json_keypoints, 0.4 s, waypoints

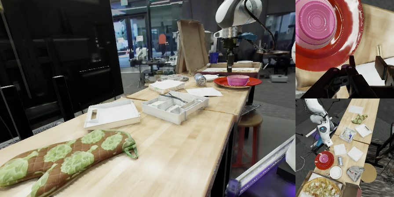R 426 -232 118, 4 -9 -100, -58 81 -10, 40. Camera -75 581 276, 82 -47 -32, -52 -85 -9
{"arm": {"points": [421.8, -220.7, 237.5, 443.8, -255.8, 121.0, 408.9, -207.6, 115.2]}}

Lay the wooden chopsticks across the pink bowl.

{"arm": {"points": [410.2, -181.8, 188.1, 432.1, -202.2, 68.1, 388.2, -161.4, 68.2]}}
